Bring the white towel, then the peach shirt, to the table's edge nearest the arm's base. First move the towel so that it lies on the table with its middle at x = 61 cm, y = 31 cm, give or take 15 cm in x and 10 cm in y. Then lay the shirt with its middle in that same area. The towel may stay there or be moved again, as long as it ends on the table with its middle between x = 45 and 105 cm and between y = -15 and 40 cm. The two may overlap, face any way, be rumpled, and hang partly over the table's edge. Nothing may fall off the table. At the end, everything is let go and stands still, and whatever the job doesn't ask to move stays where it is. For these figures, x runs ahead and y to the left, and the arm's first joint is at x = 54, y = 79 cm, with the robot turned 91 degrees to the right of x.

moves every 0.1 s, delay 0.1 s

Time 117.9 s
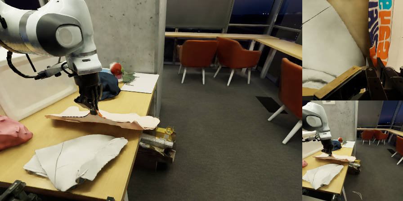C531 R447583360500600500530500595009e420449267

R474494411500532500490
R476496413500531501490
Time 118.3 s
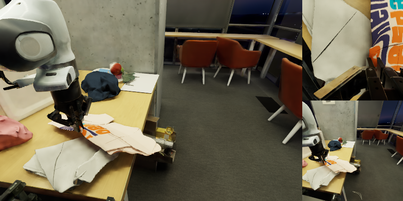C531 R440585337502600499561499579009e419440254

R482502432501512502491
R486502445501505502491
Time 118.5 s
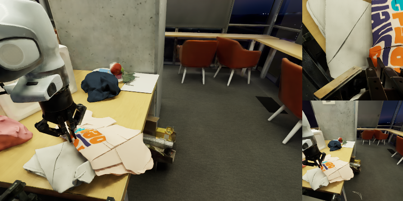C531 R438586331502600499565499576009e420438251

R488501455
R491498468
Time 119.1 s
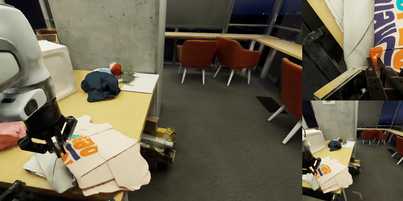C531 R436587323501600500567499574009e422436246

R495495488
R495496489
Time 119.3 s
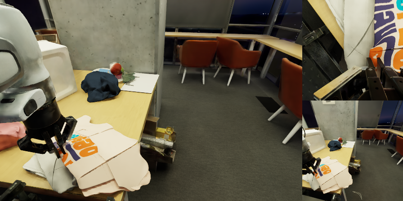C531 R436587322501600500567499575009e423436245

R496496492
R498498495
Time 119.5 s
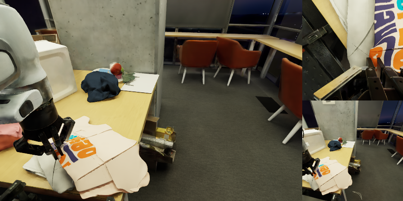C531 R435586320500600500567500575009e424435243

hold
hold
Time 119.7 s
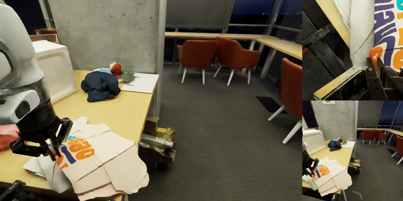C531 R435586319500600500567500575009e425434242

R501501502
R501501503
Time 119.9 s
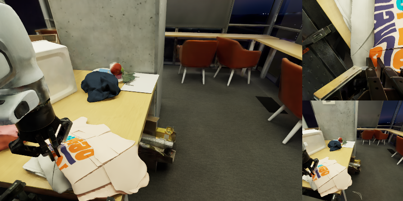C531 R435586319499600500567500575009e425434242

R501501503
R501501503
R501501503
R501501503
R501501503
R501501503
R501501502
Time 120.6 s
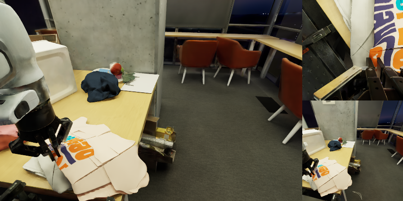C531 R435586319500600501567500575009e425434242

R501502501
hold
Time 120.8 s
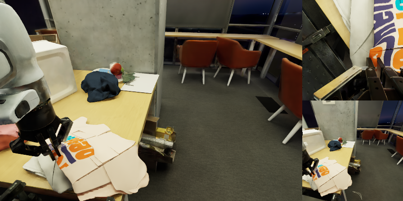C531 R435586320500600500567500575009e424434242

R501501500499500500540
R500500500500500500540
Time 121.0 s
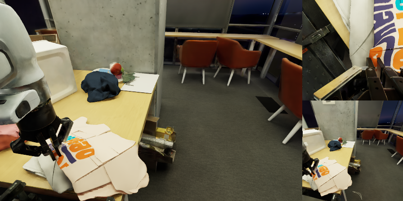C531 R435586320500600500566500575015e424435243

R500500500500500500540
R500500499500500501533
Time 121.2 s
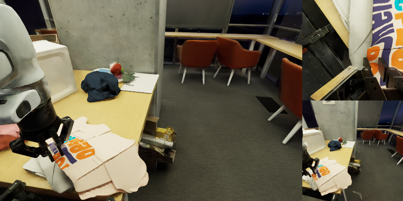C531 R435586320500600500566500575034e424435243

R499500499500500501523
R500500499500500501514
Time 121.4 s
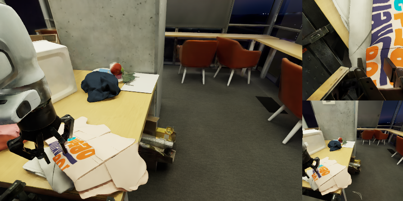C531 R435586320500600500566500575050e424435243

R500500499
R499500499
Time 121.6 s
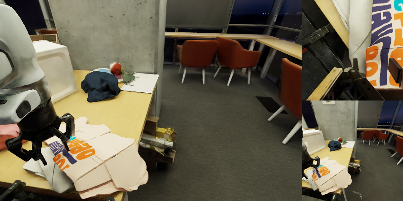C531 R435586320500600500567500575052e424435243

R499500499
R499500499
R500500499
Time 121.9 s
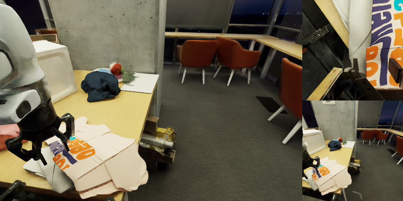C531 R435586320500600500567500574052e424435243

R500500499
hold
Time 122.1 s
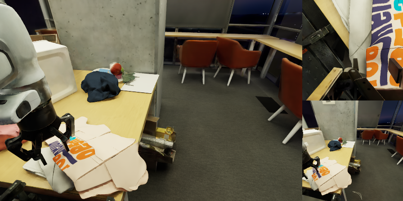C531 R435586320500600500567500574052e424435243

hold
R500487500500499500507
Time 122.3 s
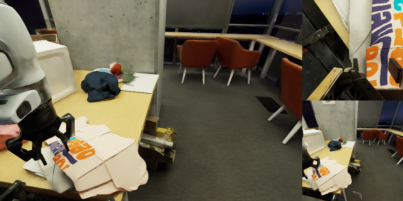C531 R435586320500600500567500574052e424435243

R500475500500500500507
R500455499500500500518
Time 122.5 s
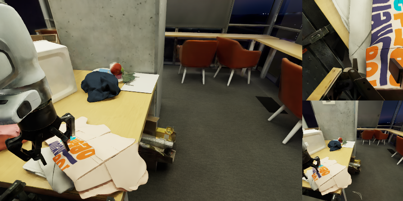C531 R435585320500600501566499575060e425434242

R499438498499501500512
R499426497500502501523
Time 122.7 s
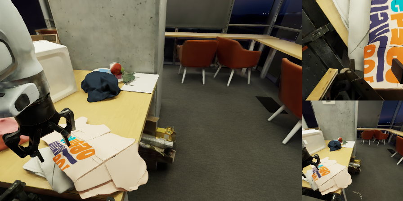C531 R435579321501600500565499576071e429433237

R500421496500503501513
R501429495500503501515
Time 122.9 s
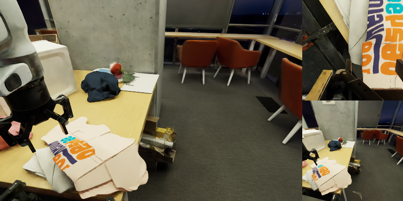C531 R435569321500600500565500576081e434431228

R501439494500503500506
R502461494
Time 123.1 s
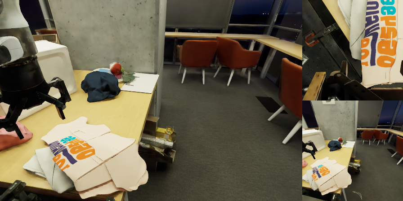C531 R434557321498600501565501576087e440431218

R503479494500503498500
R504493495499503497500
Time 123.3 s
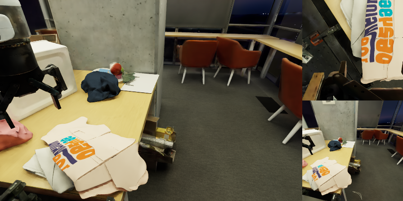C531 R434554321497600501565501576087e441431215

R505499495498503497500
R505500495498502496500
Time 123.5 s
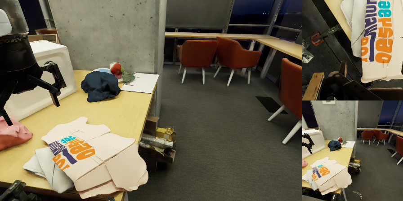C531 R434553321497600501565501576087e441431215

R505500496498502496500
R504500497499502497500
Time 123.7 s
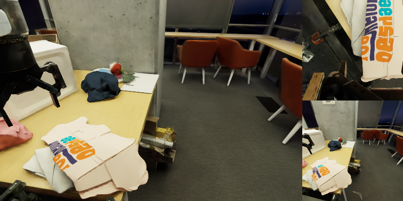C531 R435554320499600500566501576087e441431215

R502499499
hold
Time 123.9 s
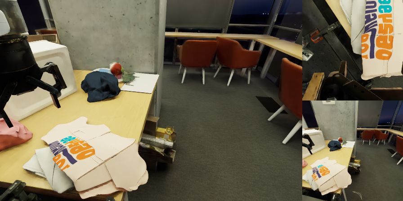C531 R435554320500600500566500575087e441431215

hold
hold
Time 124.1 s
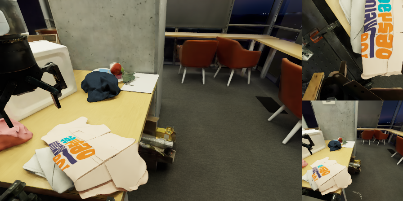C531 R435554320500600500567500574087e441431215

hold
hold
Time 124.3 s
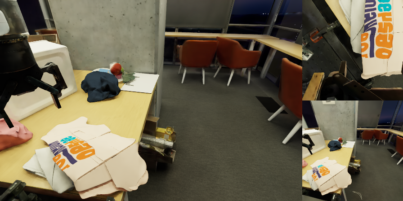C531 R435554320500600500567500574087e441431215

hold
hold
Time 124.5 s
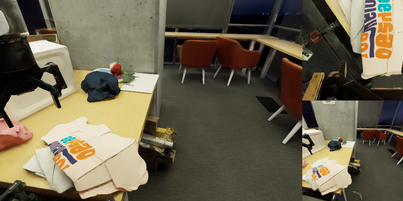C531 R435554320500600500567500574087e441431215

hold
hold
